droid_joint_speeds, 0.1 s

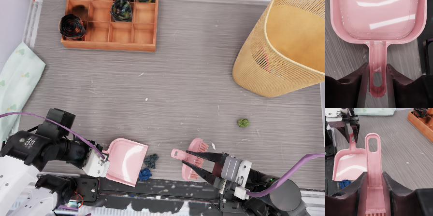R joints 40 29 19 8 -33 -2, 138 -67 223, 29 96 -4, 96 -29 1, 22. L joints -13 61 36 -65 33 91, 125 212 66, -12 -53 -84, -97 24 -1, 25. Camera 161 -1 751, 18 1 -98, 7 -100 0

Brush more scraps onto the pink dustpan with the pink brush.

[-0.01, -0.01, 0.00, -0.01, -0.01, 0.00, 1.00, 0.00, 0.00, 0.00, 0.00, 0.00, 0.00, 1.00]
